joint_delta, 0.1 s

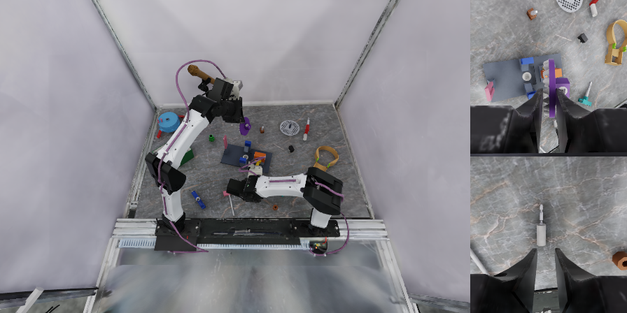R joints 71 100 60 -46 28 78, 144 -32 41, 47 -8 -88, -14 -99 2, 23. L joints -33 110 122 -57 7 -20, 391 13 299, 52 -49 -70, -37 -87 33, 14. Camera -173 0 971, 50 5 -87, 1 -100 -5

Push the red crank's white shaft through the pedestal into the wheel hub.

R461420502448460446500 L464552479503418477486
